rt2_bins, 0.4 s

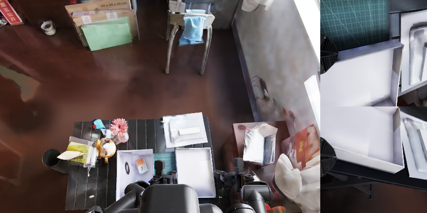R 290 -312 30, 42 53 -74, 24 -85 -48, 0. L 299 -73 36, 41 -50 -76, -27 -86 43, 0. Camera 52 18 1485, 43 -2 -90, -6 -100 0

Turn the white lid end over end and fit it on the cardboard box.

0 114 133 177 137 103 133 255 114 130 176 118 104 121 255
